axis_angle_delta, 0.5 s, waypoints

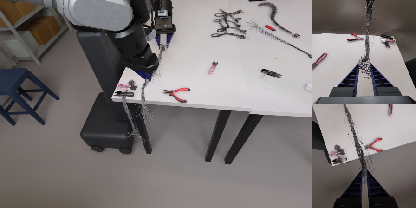R 246 -339 164, 11 32 -94, 95 -31 0, 14. L 267 -30 96, 3 -85 -53, -100 -3 0, 34. Camera 365 -774 552, -15 63 -76, 99 12 -10

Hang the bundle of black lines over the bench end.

right position: 0.0 0.1 -9.4; rotation: 0.47 0.15 -0.87 0.9; gripper: 1.0
left position: 0.0 0.9 -4.3; rotation: -0.26 -0.21 0.94 0.4; gripper: 2.9
